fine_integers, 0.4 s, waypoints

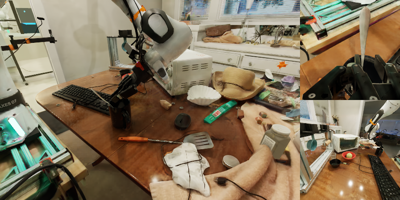R 287 -216 120, -66 43 -61, 54 84 1, 26. Camera 15 -639 366, 65 59 -47, 67 -75 -2
28739,-21649,11963,-6246,-21619,-3198,2600

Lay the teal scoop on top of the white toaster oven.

31426,-23033,16358,-6227,-21672,-3127,2593
